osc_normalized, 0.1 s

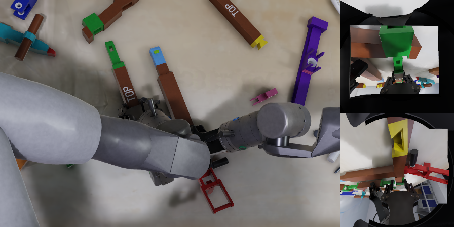R 294 27 42, -11 49 -87, -98 -22 0, 38. L 394 128 23, 47 19 -86, -38 92 0, 26. Camera 178 198 848, 24 -18 -96, 1 -98 18

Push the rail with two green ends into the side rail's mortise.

[0.006, 0.003, -0.017, 0.000, 0.000, 0.000, -0.08, 0.000, 0.000, 0.000, 0.000, 0.000, 0.000, 0.62]
